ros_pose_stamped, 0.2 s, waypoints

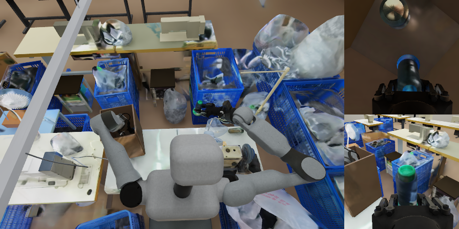R 498 -122 474, 53 68 -50, 79 -61 0, 40. L 539 356 96, 18 -17 -97, 70 72 1, 50. Camera -141 22 1421, 53 1 -85, -2 -100 -3
right_pose: {position: {x: 0.4982, y: -0.1223, z: 0.4737}, orientation: {x: -0.778, y: -0.382, z: -0.448, w: 0.219}}
right_gripper: {position: 0.0401}
left_pose: {position: {x: 0.5389, y: 0.3565, z: 0.0961}, orientation: {x: 0.373, y: 0.919, z: -0.044, w: 0.117}}
left_gripper: {position: 0.0498}

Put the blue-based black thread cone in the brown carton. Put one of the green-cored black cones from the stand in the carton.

right_pose: {position: {x: 0.4982, y: -0.1223, z: 0.4736}, orientation: {x: -0.778, y: -0.381, z: -0.448, w: 0.219}}
right_gripper: {position: 0.0000}
left_pose: {position: {x: 0.5398, y: 0.3575, z: 0.0899}, orientation: {x: 0.372, y: 0.920, z: -0.043, w: 0.118}}
left_gripper: {position: 0.0084}
